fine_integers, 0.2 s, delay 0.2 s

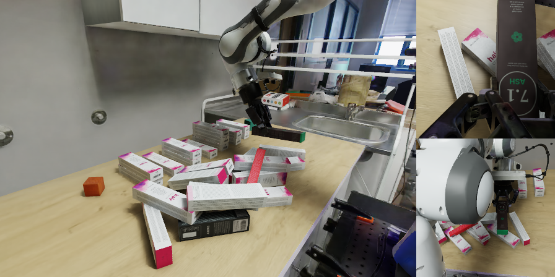R 460 -110 125, -58 5 -81, -9 99 13, 43. Camera 135 569 365, 62 -70 -35, -75 -66 2
45984,-11007,12453,1719,-25217,-1294,4341

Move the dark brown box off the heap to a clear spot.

48338,-25251,8866,4571,-25682,929,437
